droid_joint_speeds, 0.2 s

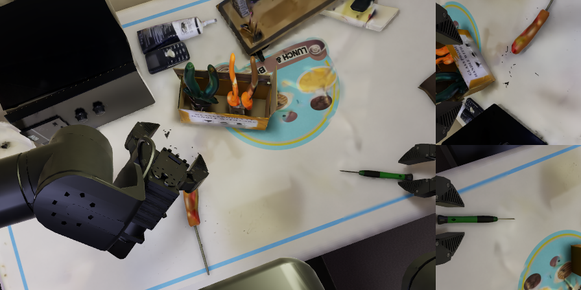R joints 62 -26 -48 -130 7 12 79, 168 -417 51, 19 37 -91, 88 -47 0, 38. L joints -87 32 -90 -125 -51 -49 -69, 350 -21 171, 43 -33 -84, 82 54 20, 81. Camera 144 -16 970, 22 -9 -97, -37 -93 0

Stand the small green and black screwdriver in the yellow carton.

[-0.06, -0.03, 0.19, 0.19, 0.09, -0.11, -0.13, 0.64, -0.36, 0.52, 0.09, -0.25, 0.17, -0.91, 0.43, 0.00]
